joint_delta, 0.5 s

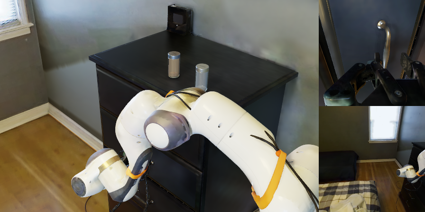R joints 12 63 0 -85 -82 110 61, 686 -74 -334, 27 -89 -36, -1 37 -93, 40. Camera -290 695 678, 63 -58 -52, -68 -74 0

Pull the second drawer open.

R480521483522483531497460
